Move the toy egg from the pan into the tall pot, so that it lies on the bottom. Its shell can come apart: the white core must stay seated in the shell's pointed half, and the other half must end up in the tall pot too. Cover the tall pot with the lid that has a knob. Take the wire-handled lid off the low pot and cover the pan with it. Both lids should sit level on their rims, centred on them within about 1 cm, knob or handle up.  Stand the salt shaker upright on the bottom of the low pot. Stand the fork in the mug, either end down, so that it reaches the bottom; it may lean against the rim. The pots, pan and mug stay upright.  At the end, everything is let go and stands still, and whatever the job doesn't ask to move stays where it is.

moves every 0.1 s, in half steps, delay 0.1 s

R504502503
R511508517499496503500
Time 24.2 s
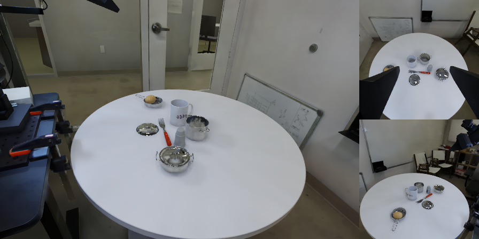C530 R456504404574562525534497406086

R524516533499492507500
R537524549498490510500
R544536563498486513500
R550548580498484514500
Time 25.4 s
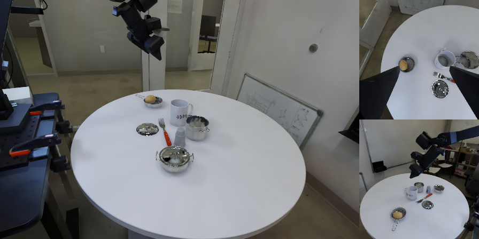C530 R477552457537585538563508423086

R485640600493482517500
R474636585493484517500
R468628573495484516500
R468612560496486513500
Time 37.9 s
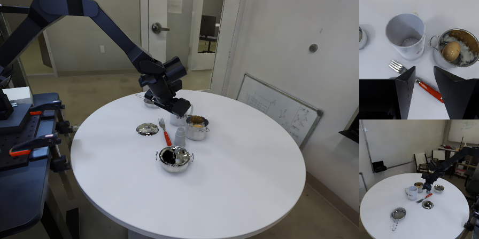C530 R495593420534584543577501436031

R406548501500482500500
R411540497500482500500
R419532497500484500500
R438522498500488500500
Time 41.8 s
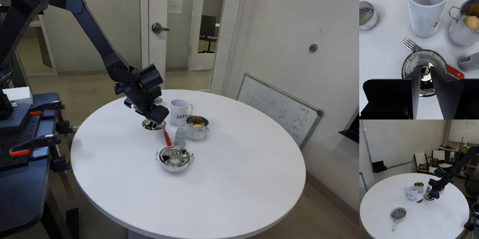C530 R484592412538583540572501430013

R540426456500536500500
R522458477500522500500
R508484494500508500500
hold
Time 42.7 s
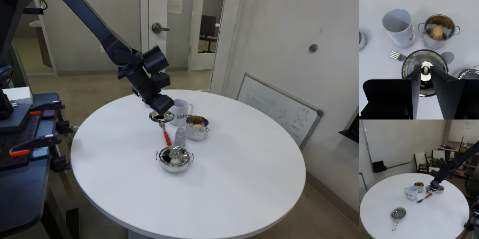C530 R490583407544584533559501419013

R557502511498520501500
R577502519499528503500
R585504521500534500500
R584506522502534499500
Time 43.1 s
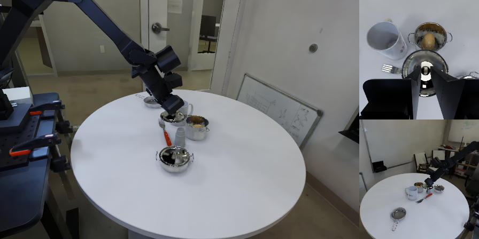C530 R504584410548584524544500410013

R574504520502532499500
R557504518502526499500
R533504512500516500500
R512502505500508500500
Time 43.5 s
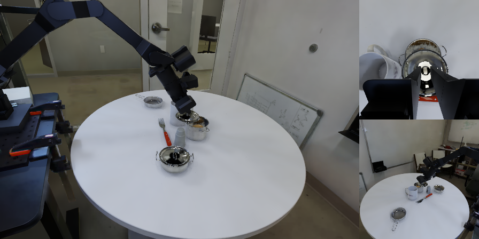C530 R515585413552584515528500404013

hold
hold
hold
hold
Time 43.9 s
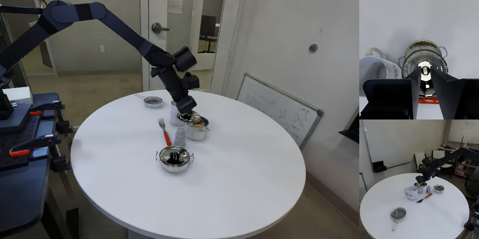C530 R515585414552584514526500403013

R508502503
R516504505
R520506508
R519508506
R521506505
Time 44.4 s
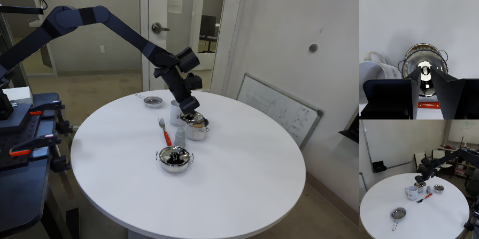C530 R519586415552584514526500403013

R520506508
R519510506
R518512504
R514514506
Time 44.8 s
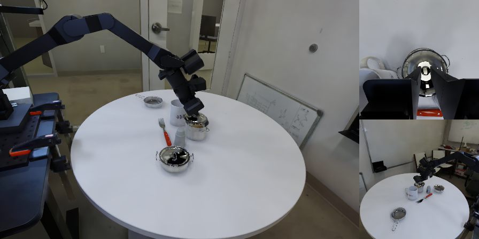C530 R522588416552584514526500403013

R513514504
R508514503
R504512503
R501504502500498500514
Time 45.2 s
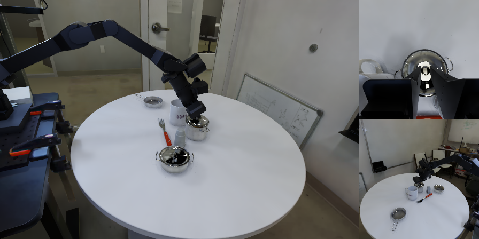C530 R524591416552584514526500403013

R500500500500500500514
R500500500500500500510
hold
hold
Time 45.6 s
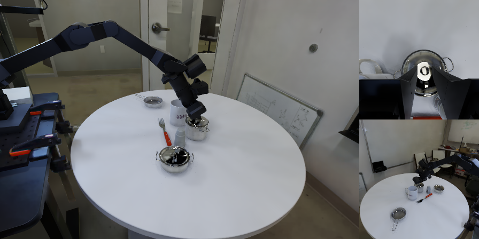C530 R524591416552584514526500403025

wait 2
R498488501
R498476501
R494450488501514502500
R488430472502528504500
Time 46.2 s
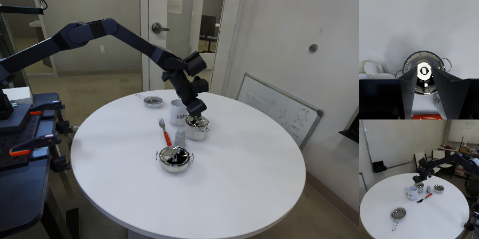C530 R524587416552584513524500403025

R487444475503538505500
R491470487503538505500
R497492495502522504500
R499500498501506502500
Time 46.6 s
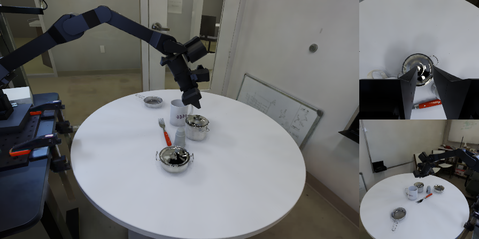C530 R522578413552586501500501400025

hold
hold
hold
hold
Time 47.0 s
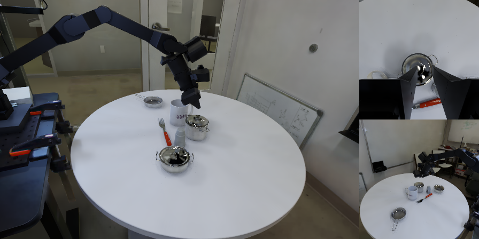C530 R522578412551586502500502400025

R498504496501504502500
R493510483502512504500
R490516467504524507500
R482526448506538512500
R478530437506548512500
R469536428507556514500
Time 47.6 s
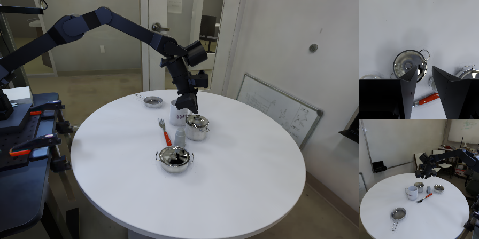C530 R519582403545589493477504403025

R465536424506562512500
R461534421506564511500
R459532422503564510500
R458530423500562509500
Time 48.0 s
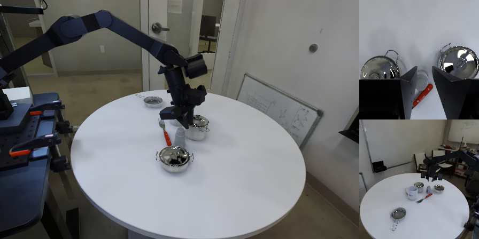C530 R512589388531593478437503422025

R457524430499558507500
R460520440498552505500
R466516452497544504500
R476510463496532502500
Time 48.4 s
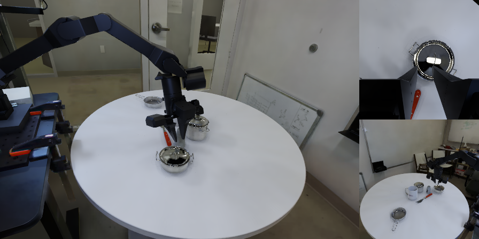C530 R504593375517593467413499450025

R484508477498518501500
R494502489499508498500
hold
hold
